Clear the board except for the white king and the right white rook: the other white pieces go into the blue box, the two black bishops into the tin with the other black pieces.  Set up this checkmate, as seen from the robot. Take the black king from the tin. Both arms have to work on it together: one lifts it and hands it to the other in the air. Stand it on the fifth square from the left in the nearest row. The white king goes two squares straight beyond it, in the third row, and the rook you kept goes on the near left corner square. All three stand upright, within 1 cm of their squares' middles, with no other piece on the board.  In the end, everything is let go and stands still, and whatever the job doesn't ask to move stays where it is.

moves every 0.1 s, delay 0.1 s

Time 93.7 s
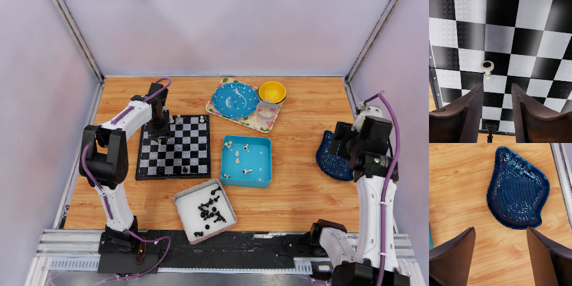C560 R597686354520565573596500474060 L445728388494595530599502513032

L497520505
L496516502
L496512501
L496509500
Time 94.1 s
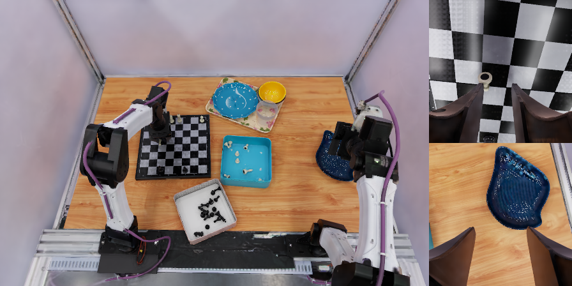C560 R597686354520565573596500474060 L445731390495594533599501513032

L496509499
L496509498
L496508498
L497507500
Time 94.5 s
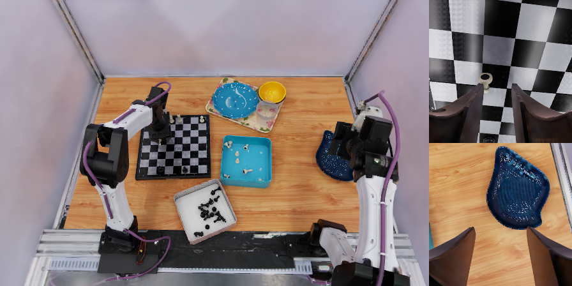C560 R597686354520565573596500474060 L445732389495594533599501513032

L497506500
L497506500
L497501500
L497496500
L493493502
L489491503500502500500
L486491504500503500500
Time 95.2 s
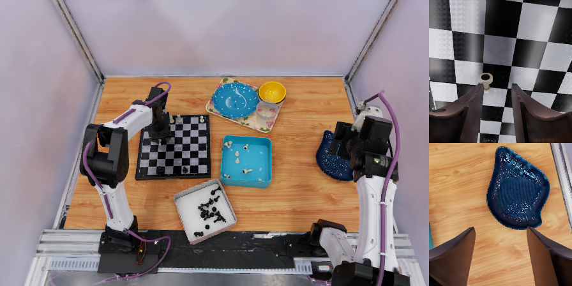C560 R597686354520565573596500474060 L444732389495594532599501514032

L487491505500504499500
L493491504500505499500
L498491504500505499500
L501491504500504499500
